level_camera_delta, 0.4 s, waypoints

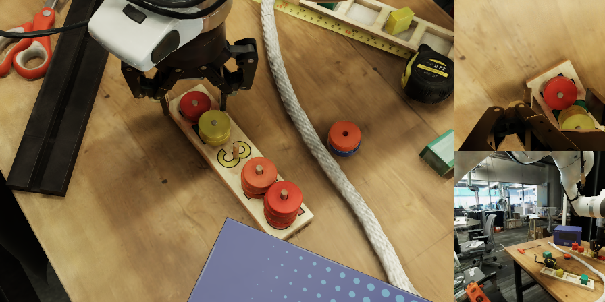R -36 545 352, 0 100 1, 100 0 9, 57. Camera 571, 0 88 47, 100 0 0

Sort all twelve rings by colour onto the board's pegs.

R502499502500500500500
